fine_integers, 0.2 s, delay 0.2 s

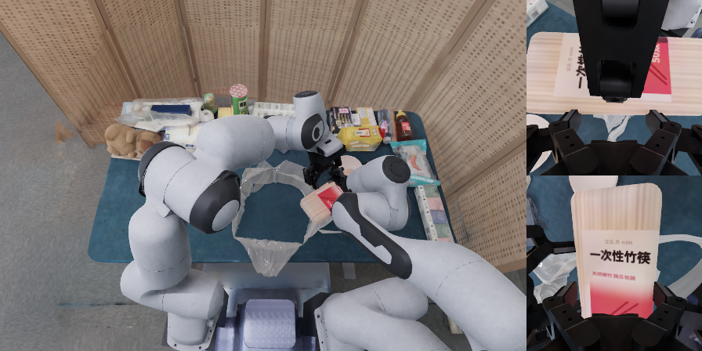R 353 -194 233, 23 17 -96, -76 -58 -28, 85. L 401 -157 210, -40 -34 -85, -65 76 0, 75. Camera -83 35 1160, 46 2 -89, 9 -100 2
35323,-19350,23346,-25830,12739,-1884,8484,40120,-15694,21032,8939,-24457,2609,7470

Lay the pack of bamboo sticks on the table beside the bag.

37662,-27441,23594,-27061,9147,-1388,8464,40246,-24272,21124,12072,-23079,3542,7520
